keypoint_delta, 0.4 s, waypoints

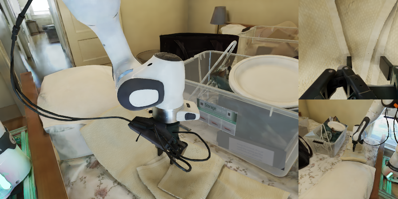R 39 486 444, 0 100 0, -73 0 69, 50. Camera 539, -2 51 86, 100 4 0

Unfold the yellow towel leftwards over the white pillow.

R500502499464499535536500467
